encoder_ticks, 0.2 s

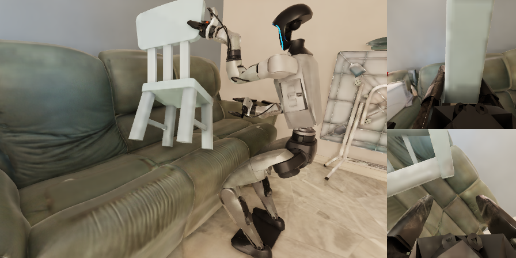R joints -15 -22 43 -8 -33 14 -32, 297 -36 710, 95 28 10, 10 -63 77, 77. L joints -95 11 19 -10 54 59 -35, 407 193 1096, 93 19 31, 27 -93 -23, 33. Camera -234 891 902, 63 -71 -31, -74 -67 1
1883,1803,2536,1956,1671,2205,1686,77,970,2171,2265,1936,2667,2719,1653,33

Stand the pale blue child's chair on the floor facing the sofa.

1924,1778,2495,1993,1723,2114,1628,79,942,2172,2295,1978,2682,2746,1692,0
